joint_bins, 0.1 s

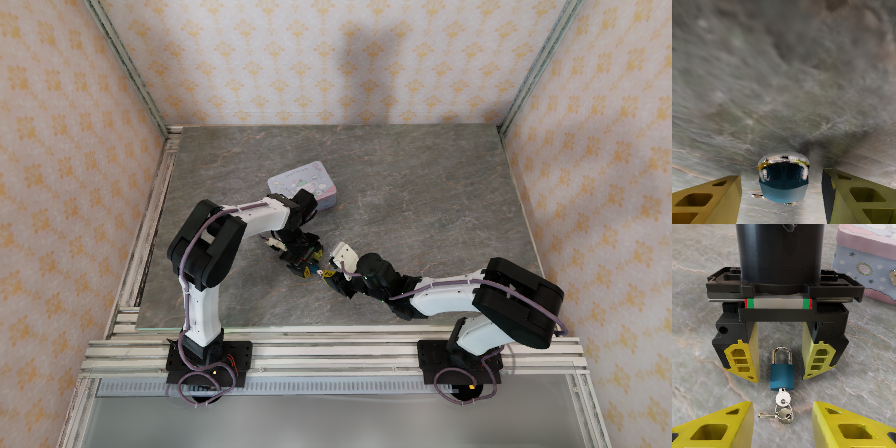R joints 59 83 22 32 4 2, 201 8 86, 50 71 -49, 82 -58 0, 28. L joints -30 112 67 -46 25 -89, 236 64 14, -25 -33 -91, 83 -56 -3, 41. Camera -162 6 963, 49 -1 -87, -1 -100 1

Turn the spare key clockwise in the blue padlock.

128 128 128 128 128 128 77 128 124 135 117 128 128 122
